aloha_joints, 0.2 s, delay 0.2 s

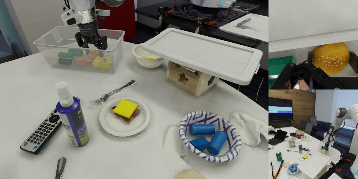R joints -29 55 3 -109 -26 158 -32, 503 -231 17, -12 -7 -99, -48 88 0, 67. Camera 844 420 405, -51 -57 -65, -74 67 0
[-0.498, 0.965, 0.054, -1.898, -0.456, 2.752, -0.551, 0.77]

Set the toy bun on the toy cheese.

[-0.511, 0.813, 0.088, -1.995, -0.436, 2.689, -0.562, 0.31]
